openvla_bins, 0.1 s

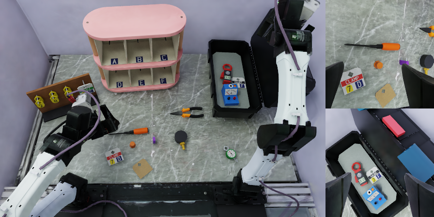R 404 -246 820, 51 -37 78, 77 60 -22, 80. L -213 61 892, 19 -32 93, 90 -32 -30, 87. Camera 961, 2 -52 -85

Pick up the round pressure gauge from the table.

128 128 128 128 128 128 234 148 134 134 123 124 145 255
